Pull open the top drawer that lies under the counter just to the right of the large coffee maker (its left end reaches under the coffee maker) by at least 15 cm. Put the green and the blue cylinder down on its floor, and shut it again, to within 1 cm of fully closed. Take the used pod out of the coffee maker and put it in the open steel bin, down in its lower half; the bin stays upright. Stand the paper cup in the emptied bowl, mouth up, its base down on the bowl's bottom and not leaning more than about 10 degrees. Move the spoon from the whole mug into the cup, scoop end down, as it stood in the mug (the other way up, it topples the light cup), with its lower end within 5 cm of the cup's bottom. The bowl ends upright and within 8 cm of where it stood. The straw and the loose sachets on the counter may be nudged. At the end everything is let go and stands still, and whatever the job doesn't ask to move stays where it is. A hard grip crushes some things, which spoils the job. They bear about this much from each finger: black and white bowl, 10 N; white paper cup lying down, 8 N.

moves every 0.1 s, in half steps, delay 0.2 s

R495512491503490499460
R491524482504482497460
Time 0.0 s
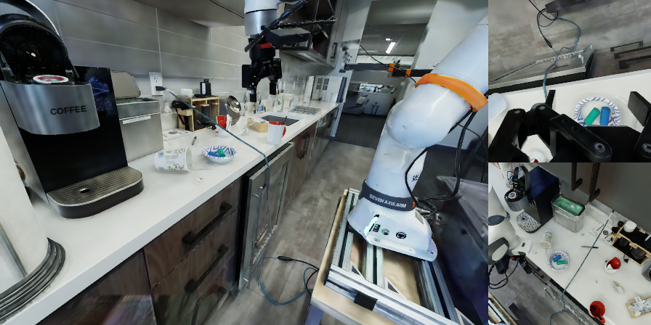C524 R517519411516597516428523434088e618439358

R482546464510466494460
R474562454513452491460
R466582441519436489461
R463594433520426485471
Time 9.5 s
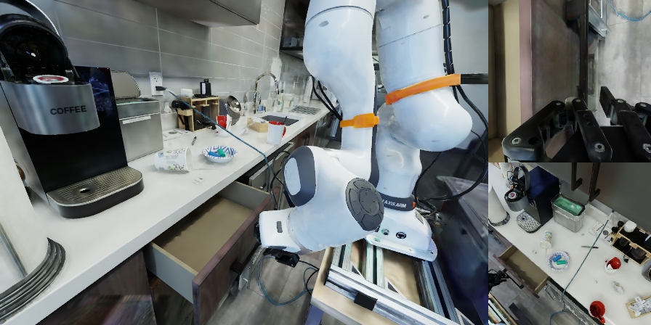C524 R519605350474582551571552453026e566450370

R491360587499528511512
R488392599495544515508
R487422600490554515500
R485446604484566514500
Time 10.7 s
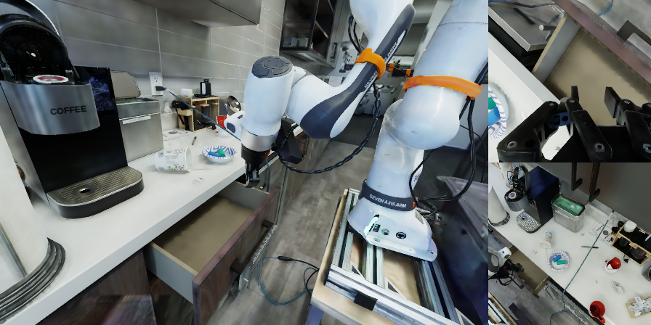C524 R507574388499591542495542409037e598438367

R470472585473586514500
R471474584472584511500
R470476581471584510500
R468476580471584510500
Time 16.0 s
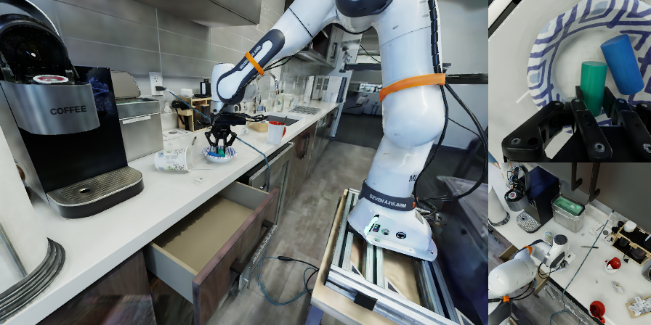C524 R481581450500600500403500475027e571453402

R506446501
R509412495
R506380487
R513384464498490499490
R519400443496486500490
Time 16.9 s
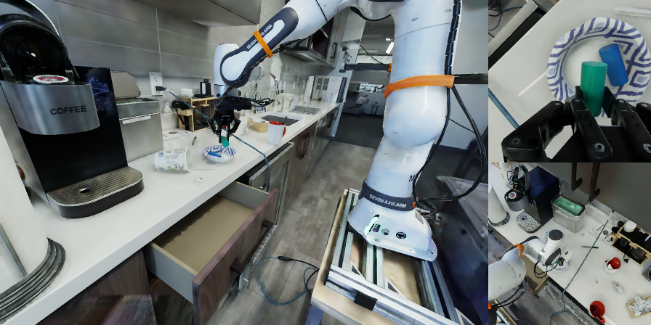C524 R487566444502600503406502467027e580445393

R570502334496456505490
R572500335497456505490
R568510346497458505490
R565522356497462505490
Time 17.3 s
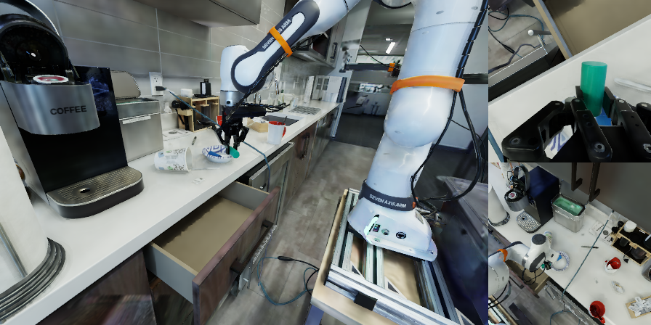C524 R496571421503600501415503448027e587441383

R551550387497468505490
R536576413497476505490
R517608446496484505490
R501634470496490505490
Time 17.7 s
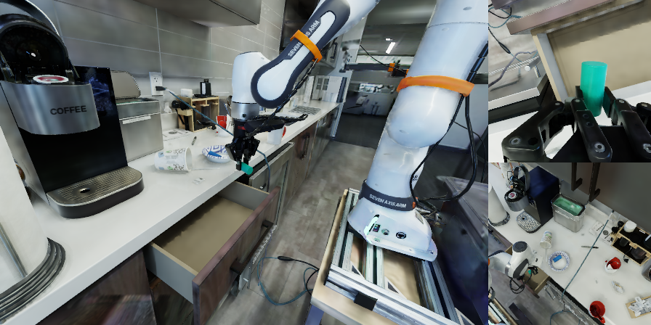C524 R506578403502600502424503435027e591439377

R489648486495494502490
R481654493495498502490
R475646497493502501490
R471634499495502502490
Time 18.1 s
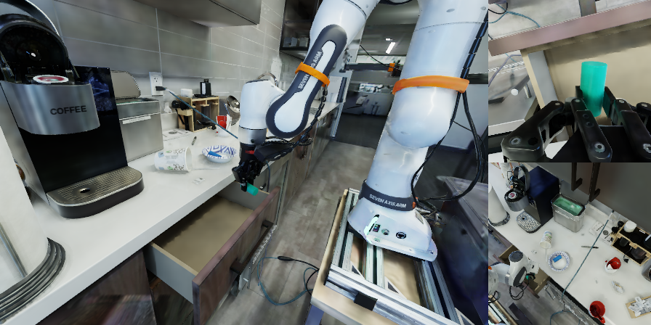C524 R510597399500600502428502430027e581443384

R464612500
R462594501
R461576503
R462564506
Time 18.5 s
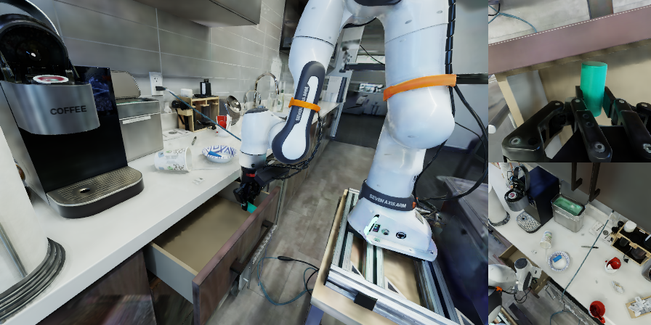C524 R511615398500600500428500431027e567452393

R463542507
R465524508
R465510508502502501514
R467502508502502501514
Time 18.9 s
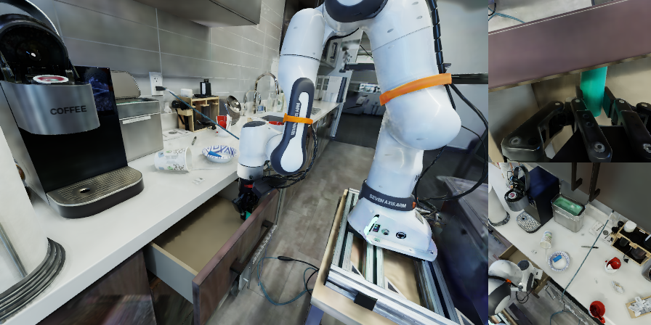C524 R511623398501600499428500431027e559458395

R472500507502502501514
R485502504500502500506
hold
R504502500
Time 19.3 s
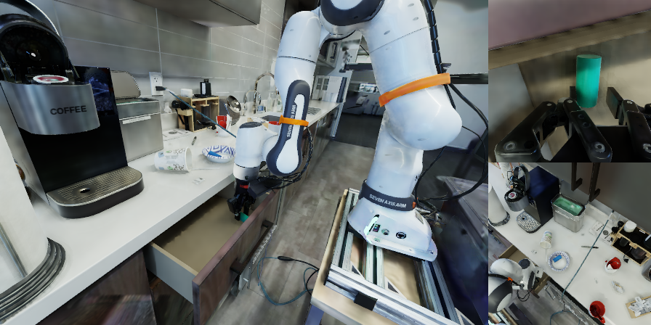C524 R506623399499600500428499431041e558459395

R507500499
R505498498
R504496497
R501496498
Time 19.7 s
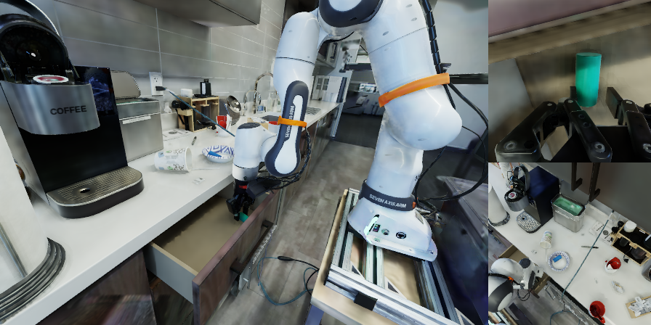C524 R506624399500600500427500431041e557460395

hold
hold
R501496503
R501496503
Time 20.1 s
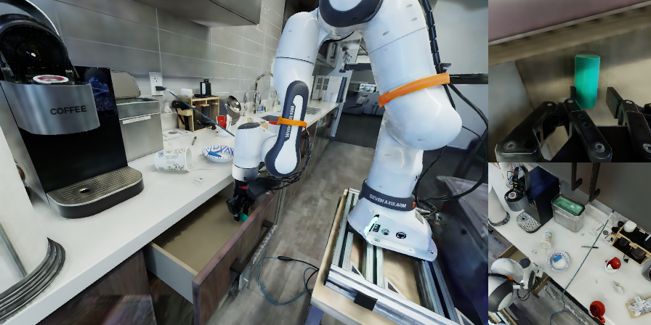C524 R506624399500600500427500431041e557460396

hold
hold
hold
hold
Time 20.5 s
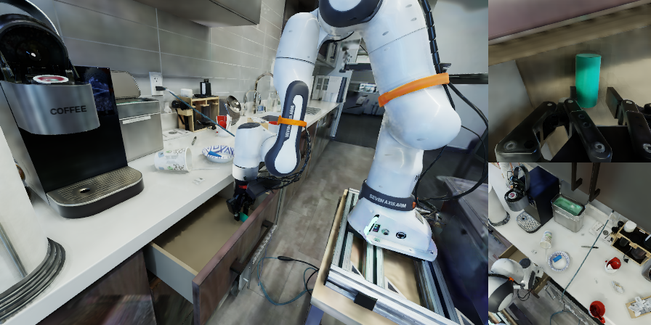C524 R506623399500600500427500432041e557460396

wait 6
R503472499
R503444499
R503396499
R505360503
R508332506
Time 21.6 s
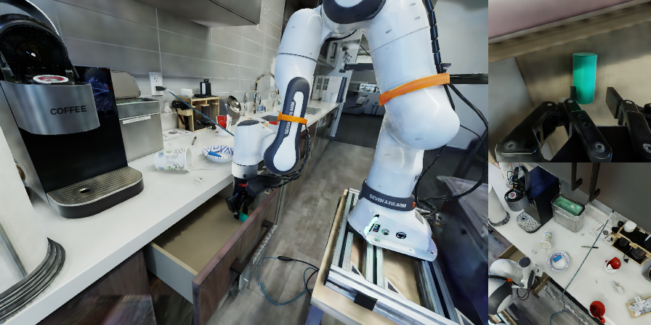C524 R505619398500600499427499432041e563455394

R514320509
R514318513
R512320517
R495338538501498507500
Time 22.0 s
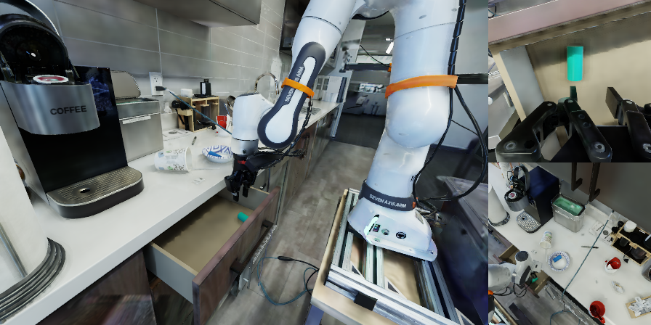C524 R504598398501600498426499432041e577445388

R480354559497498512500
R455384592489500517500
R436408618484500519500
R419434639481502522500
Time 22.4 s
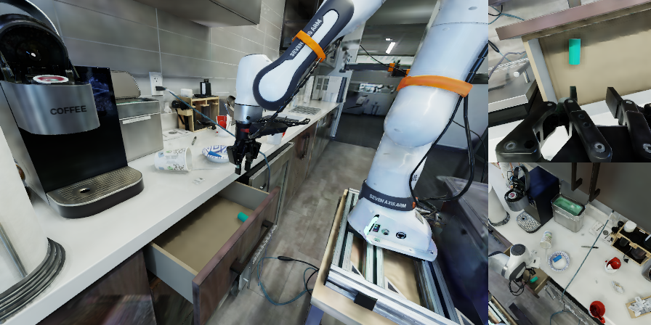C524 R503572403497600497427495432041e594438374

R408452649478502523500
R398480651478500518500
R390504649481500515500
R394528631487500509500
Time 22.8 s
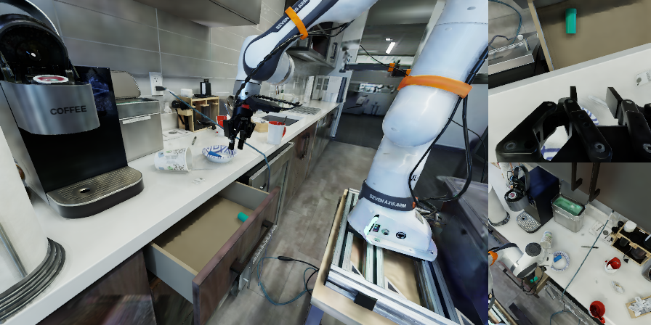C524 R495560422485598489428481433041e594439378

R404546611489500504500
R428544576493500501500
R451534550
R470522534
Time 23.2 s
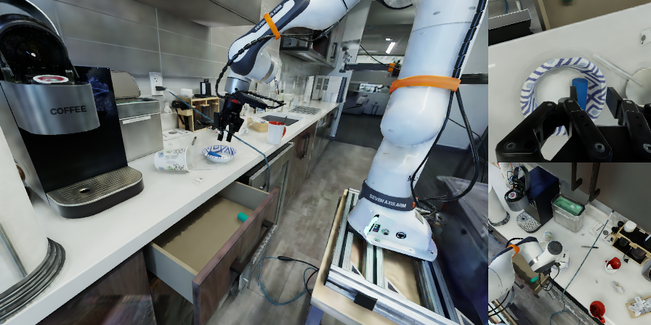C524 R483562436481597483429474434041e585442389

R484512528
R490508526
R490510524
R493512523
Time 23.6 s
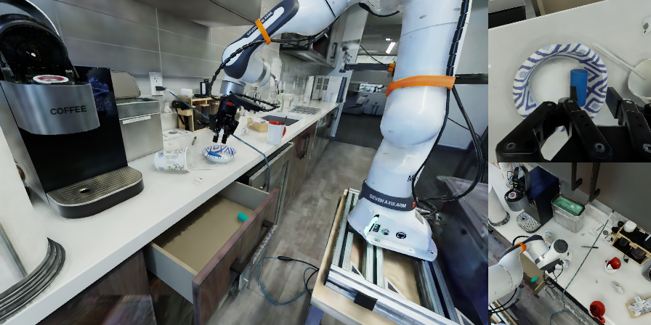C524 R481564438481596482429473435041e582445393

R496512518
R498510513
R500506504
R500500500
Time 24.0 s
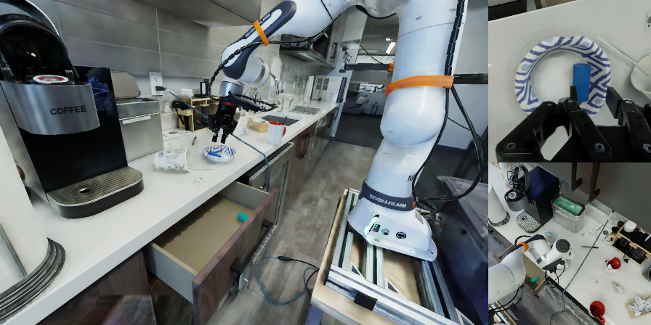C524 R480565441481597482429474435041e581446395

R501496498
R502496496
R502496496
R503496495
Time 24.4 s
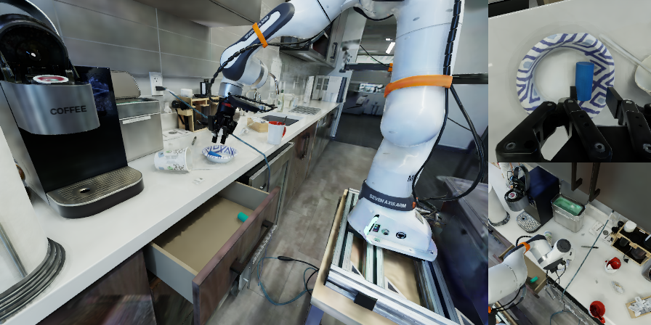C524 R479565441481597482429474434041e580446396

R502496496
R502496496
R504496497
R504496497
R504496497
R504498497
R505500498
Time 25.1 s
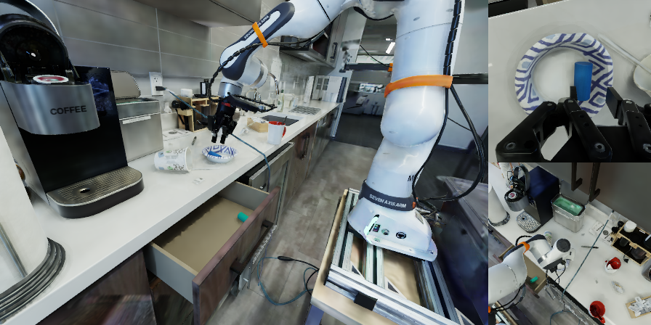C524 R479565441481597482429474434041e580446395

R504502500
R504502500
R504502500
hold
hold
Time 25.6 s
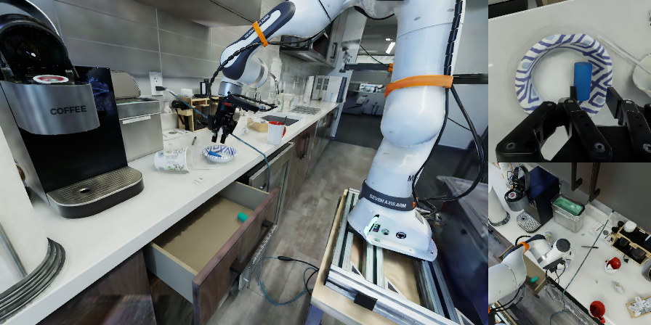C524 R479565441481597482429474435041e580446395

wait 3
R493526501
R489552504500502500500
R482572500
R476586499
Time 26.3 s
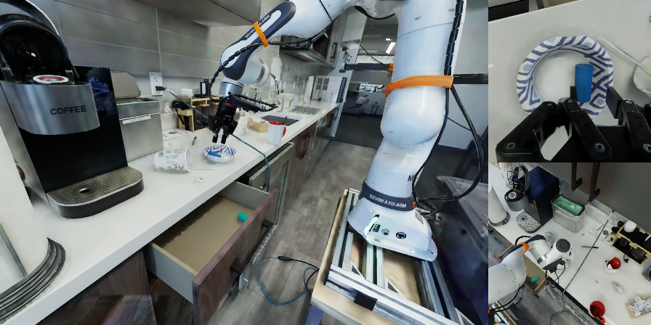C524 R480566440482597482429475435041e579446396

R472586498
R470582497
R475558501
R479536503
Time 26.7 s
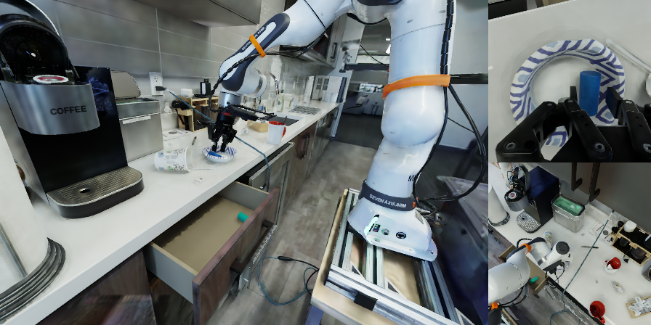C524 R479576439483597482429475435041e576449398

R481518506501502503460
R482510509503502504460
R482508509503502504463
R483508507501502503471
